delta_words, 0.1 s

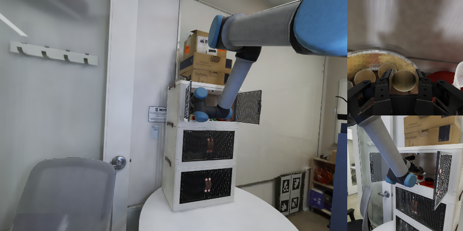R 124 -3 1066, -10 40 91, 95 -23 20, 38. Camera 628, 0 3 100, 100 -6 0

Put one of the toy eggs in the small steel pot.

R right 5 up 16 near 12 tipaway 5 tipleft 4 close 38
